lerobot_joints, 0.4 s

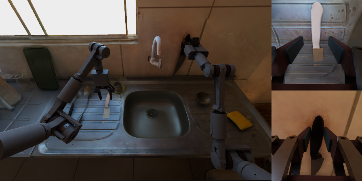R joints 134 -91 -90 -93 -5 52 2, 823 -287 316, 100 -4 -9, -4 -100 0, 28. L joints -134 -100 122 -78 -20 122 -40, 628 188 55, -7 0 -100, 0 -100 0, 55. Torso joints 626. Base. Head 0 46. Camera 113 0 648, 70 1 -72, 0 -100 -1
{"right_j1.pos": 133.6, "right_j2.pos": -91.4, "right_j3.pos": -90.4, "right_j4.pos": -93.3, "right_j5.pos": -4.6, "right_j6.pos": 52.0, "right_j7.pos": 2.2, "right_grip.pos": 36, "left_j1.pos": -133.6, "left_j2.pos": -99.8, "left_j3.pos": 121.7, "left_j4.pos": -78.2, "left_j5.pos": -20.2, "left_j6.pos": 122.4, "left_j7.pos": -40.2, "left_grip.pos": 71, "t1.pos": 626.5, "forward.pos": 0.0, "left.pos": 0.0, "turn_left.pos": 0.0, "pan.pos": 0.0, "tilt.pos": 45.8}

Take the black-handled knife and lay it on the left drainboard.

{"right_j1.pos": 136.1, "right_j2.pos": -92.0, "right_j3.pos": -89.9, "right_j4.pos": -93.7, "right_j5.pos": -4.5, "right_j6.pos": 56.0, "right_j7.pos": 1.4, "right_grip.pos": 0, "left_j1.pos": -133.6, "left_j2.pos": -99.8, "left_j3.pos": 121.7, "left_j4.pos": -78.2, "left_j5.pos": -20.2, "left_j6.pos": 122.4, "left_j7.pos": -40.2, "left_grip.pos": 72, "t1.pos": 626.5, "forward.pos": 0.0, "left.pos": 0.0, "turn_left.pos": 0.0, "pan.pos": 0.0, "tilt.pos": 45.7}
